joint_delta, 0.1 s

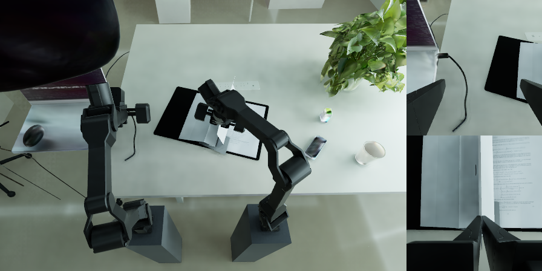R joints 33 95 84 -58 16 49, 342 -63 169, 45 -4 -89, -30 -95 -11, 0. L joints 11 63 69 -46 8 7, 319 267 276, 77 1 -64, 1 -100 -1, 86. Camera -191 2 876, 55 0 -83, -1 -100 -1

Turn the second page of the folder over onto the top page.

R521534537483513518500
